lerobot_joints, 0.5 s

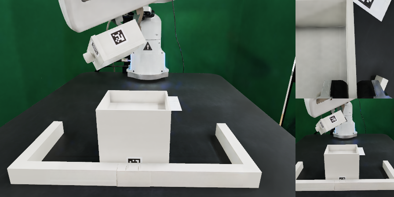R joints -23 20 16 -109 3 106 8, 529 -45 232, -39 19 -90, -41 84 35, 4. Camera 949 -24 244, -94 2 -33, 2 100 1
{"j1.pos": -22.7, "j2.pos": 20.3, "j3.pos": 16.4, "j4.pos": -109.4, "j5.pos": 3.3, "j6.pos": 105.6, "j7.pos": 8.0, "grip.pos": 6}

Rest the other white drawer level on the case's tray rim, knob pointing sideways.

{"j1.pos": -11.4, "j2.pos": 39.2, "j3.pos": 11.0, "j4.pos": -82.3, "j5.pos": -3.7, "j6.pos": 89.4, "j7.pos": 37.5, "grip.pos": 0}
